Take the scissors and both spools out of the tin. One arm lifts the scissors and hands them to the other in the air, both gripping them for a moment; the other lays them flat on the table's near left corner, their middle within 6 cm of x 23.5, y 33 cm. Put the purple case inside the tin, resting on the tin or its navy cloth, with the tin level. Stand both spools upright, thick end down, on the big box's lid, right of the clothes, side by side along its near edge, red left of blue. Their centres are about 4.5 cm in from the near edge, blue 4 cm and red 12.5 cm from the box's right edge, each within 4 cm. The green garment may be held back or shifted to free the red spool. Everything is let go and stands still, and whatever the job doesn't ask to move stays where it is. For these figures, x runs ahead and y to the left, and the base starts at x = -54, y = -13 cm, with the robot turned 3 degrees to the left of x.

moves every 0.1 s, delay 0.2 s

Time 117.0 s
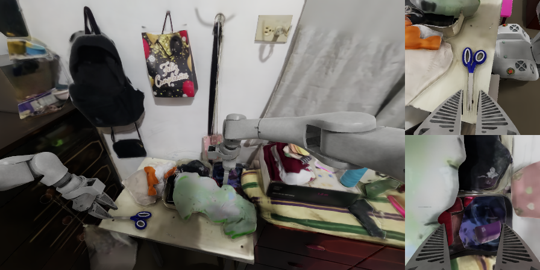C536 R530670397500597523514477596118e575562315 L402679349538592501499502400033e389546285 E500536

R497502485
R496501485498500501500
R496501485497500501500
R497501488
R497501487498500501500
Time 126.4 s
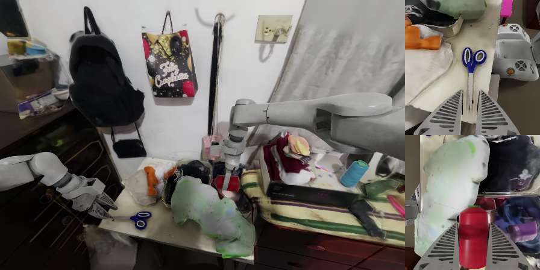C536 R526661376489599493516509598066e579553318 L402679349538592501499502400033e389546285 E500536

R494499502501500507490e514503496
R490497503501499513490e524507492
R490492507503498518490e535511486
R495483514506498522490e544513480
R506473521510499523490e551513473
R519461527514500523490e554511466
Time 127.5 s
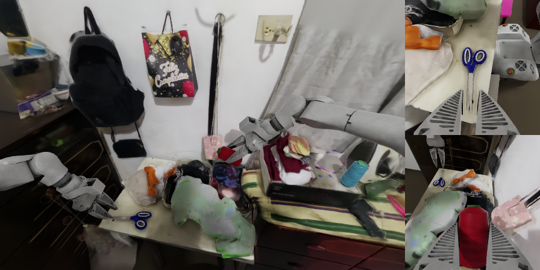C536 R531628395436573522511480597066e613558297 L402679349538592501499502400033e389546285 E500536

R544450497517498502490e528488462
R533462495514498500490e520489470
R520478494508499499490e512493481
R509493496503500499490e505497491
R502501498
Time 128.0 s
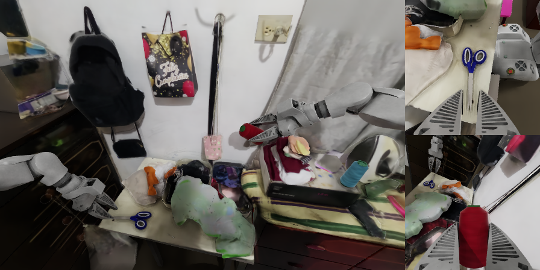C536 R551601396430559540509452587066e628554280 L402679349538592501499502400033e389546285 E500536

hold
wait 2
R500499501e500501500
R498496503502499502490e499504500
R495494504504499505490e498508499
R492491506505499507490e497513498
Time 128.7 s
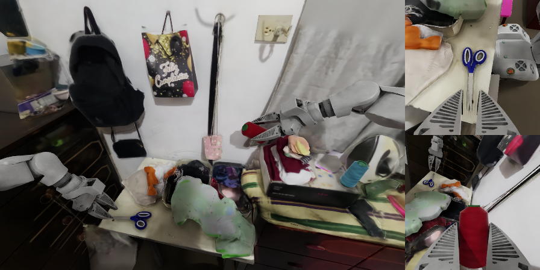C536 R553599396430558541509450586066e629554278 L402679349538592501499502400033e389546285 E500536

R491490505506499509490e495517497
R493489505507500511490e495521494
R498489504508501513490e494524491
R505488502509502514490e494527488
R514488499509503514490e493528484
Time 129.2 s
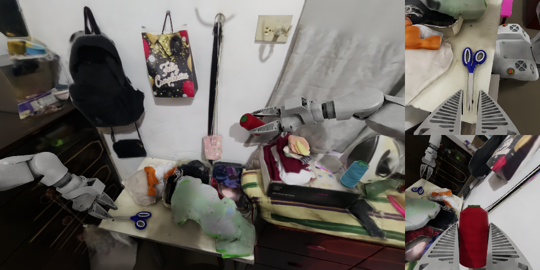C536 R550590400423542548516440578066e627560276 L402679349538592501499502400033e389546285 E500536

R524490496509505515490e493528480
R535492493510507515490e494527476
R546494489510509514490e494526472
R556495484510511513490e494524469
R564498478509512511490e495521466
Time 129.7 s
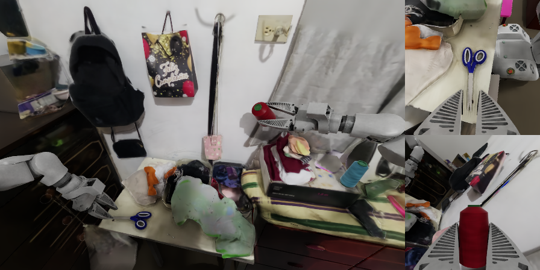C536 R561579401420514559535432564066e624572269 L402679349538592501499502400033e389546285 E500536

R568502472508512509490e496517465
R570503468508513507490e497513464
R568502465508513505490e498509465
R563502463507512503490e498506467
R556502464505511502490e499504470
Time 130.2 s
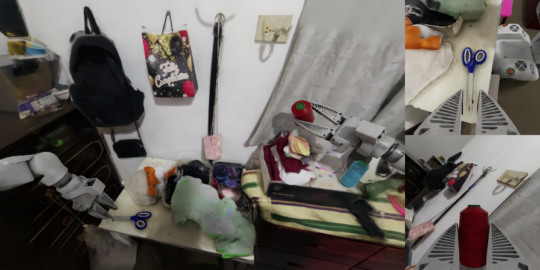C536 R597573389436486575559428537066e622581251 L402679349538592501499502400033e389546285 E500536

R546501468504509501490e499502474
R533502475503507501490e499501481
R521500485502505501490e499500488
R509501493e500500494
R502501498
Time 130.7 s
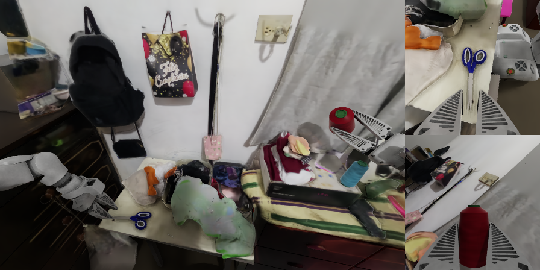C536 R620572374449477583565427520066e622582240 L402679349538592501499502400033e389546285 E500536

hold
hold
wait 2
R501503500499501503490e498502497
R501515500497504512490e491510487
R504533500493508524490e481519473
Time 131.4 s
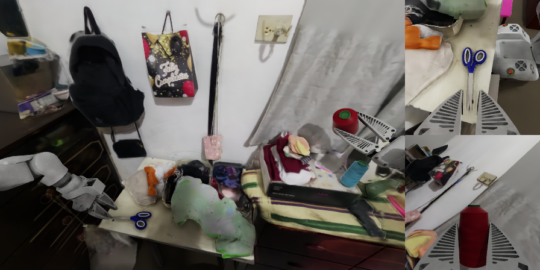C536 R621572373450477584566428519066e621583237 L402679349538592501499502400033e389546285 E500536

R507550496490512532490e471524461
R509566489487515536490e463523452
R511572482486517536490e460518448
R509572477486517532490e461511451
R506561476488515525490e466506460
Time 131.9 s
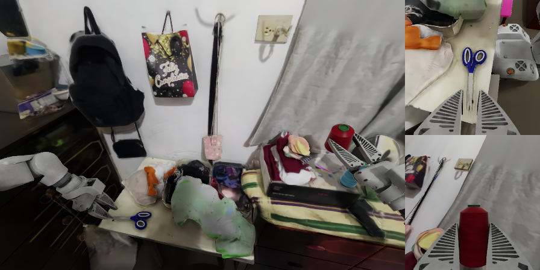C536 R626591371480472594594468510066e610591222 L402679349538592501499502400033e389546285 E500536

R503540482491509515490e477502474
R500519491496503507490e490500488
R502505497
hold
hold
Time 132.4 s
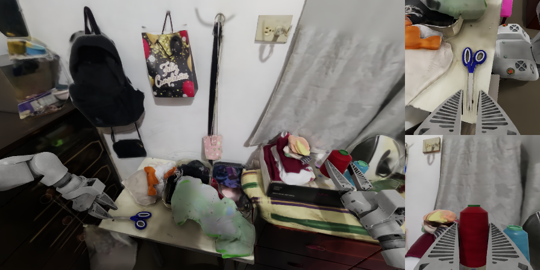C536 R629611364504483599600497495066e598594208 L402679349538592501499502400033e389546285 E500536

hold
hold
hold
hold
R499506500
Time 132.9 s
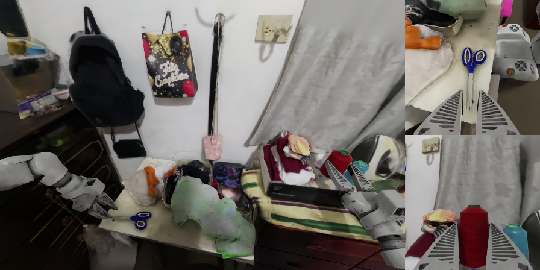C536 R629611364504484599600498495066e598594208 L402679349538592501499502400033e389546285 E500536

R499512500
R499513501
R499513501500500499490
R498513501
R498508501
R498505502
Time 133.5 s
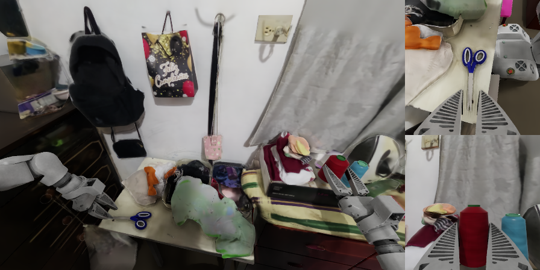C536 R629618363505484599600498495065e596596210 L402679349538592501499502400033e389546285 E500536

R498505502
R498506501
R498506501
R497503501
R497500501
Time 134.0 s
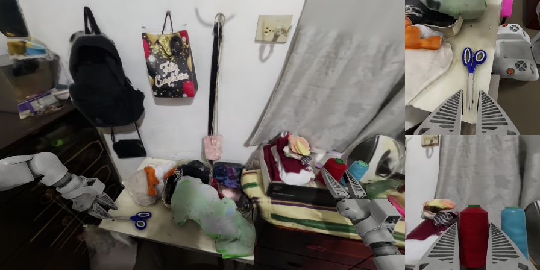C536 R629621364505484599600498495065e594598213 L402679349538592501499502400033e389546285 E500536

R498500501500500499514
R498500501500500499512
R498500501500500500509
hold
hold
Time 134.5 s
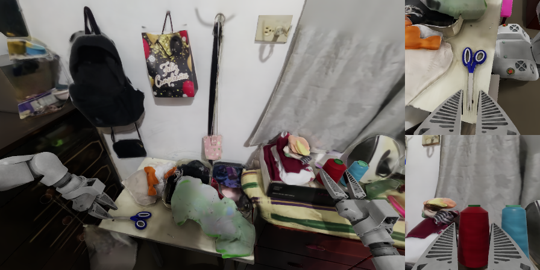C536 R629622364505484599600498495075e594599213 L402679349538592501499502400033e389546285 E500536

hold
R499499495
R499497489
R501497484
R503496484
R503495484
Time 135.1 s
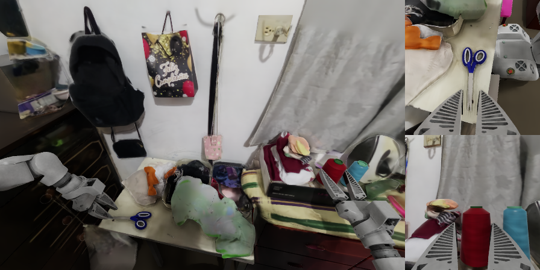C536 R628621362504484599600498495076e594598211 L402679349538592501499502400033e389546285 E500536

R504495486
R504492490
R505487493
R504485494
R503487494
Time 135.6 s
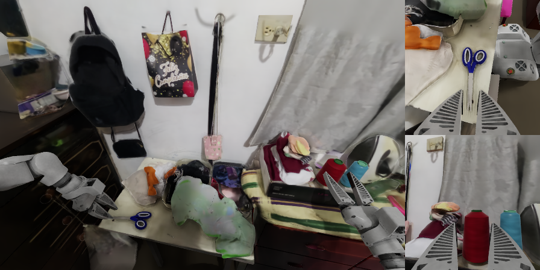C536 R627618356504484599600497495076e594594205 L402679349538592501499502400033e389546285 E500536

R503487495
R504487495
R503487495
R503490495
R503491493
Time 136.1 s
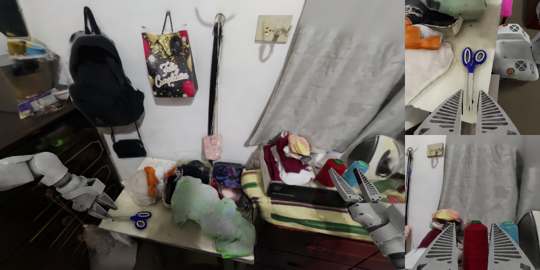C536 R628610354504483599600497495076e597590200 L402679349538592501499502400033e389546285 E500536

R503490491
R503490490
R503490490
R503490490
R502491491
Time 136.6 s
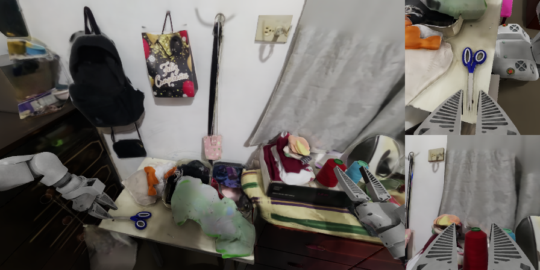C536 R628605350504483599600497495076e598586195 L402679349538592501499502400033e389546285 E500536

R503496495
R503499498
R504500499
R504500499
R504500499
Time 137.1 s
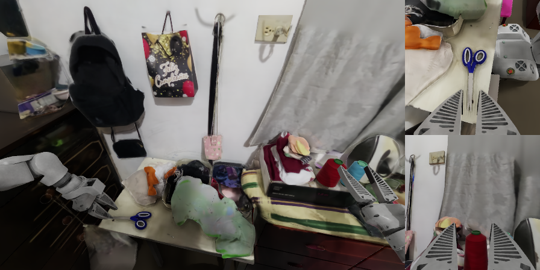C536 R627602348504484599600498495076e598583192 L402679349538592501499502400033e389546285 E500536

R504500499
R502500500
hold
hold
hold
hold
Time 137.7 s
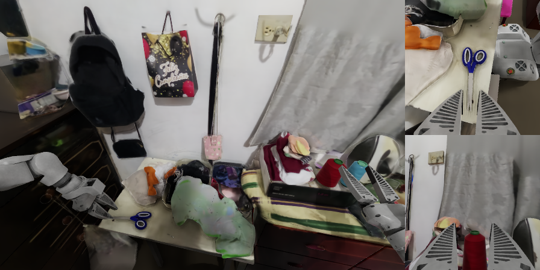C536 R628602348505484599600498495076e599583192 L402679349538592501499502400033e389546285 E500536

hold
hold
hold
hold
hold
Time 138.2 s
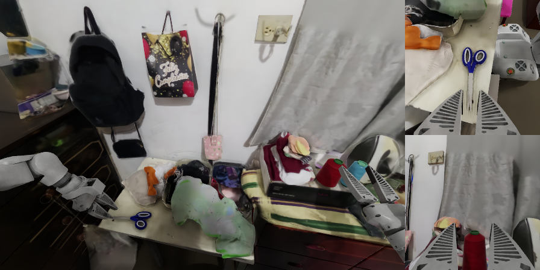C536 R628602348505484599600498495076e599583192 L402679349538592501499502400033e389546285 E500536

hold
hold
hold
hold
hold
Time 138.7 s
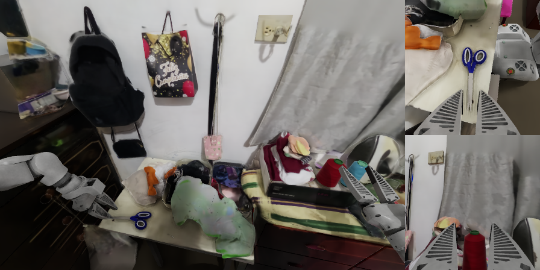C536 R628602348505484599600498495076e599583192 L402679349538592501499502400033e389546285 E500536

done
